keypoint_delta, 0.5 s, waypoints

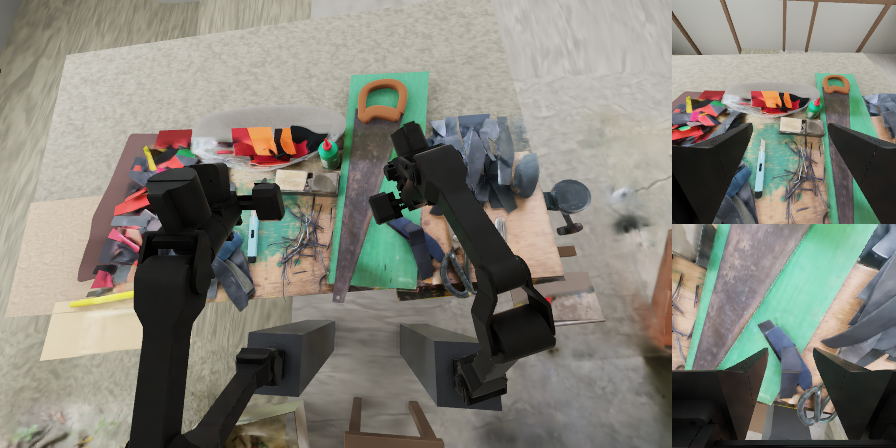R 102 674 229, -4 99 9, 94 1 33, 52. L -227 494 219, 2 63 78, 100 -2 -1, 85. Camera 778, -10 96 27, 99 10 0

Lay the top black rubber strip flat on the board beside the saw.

R507556493530496434521496433 L500500500500500500500500500
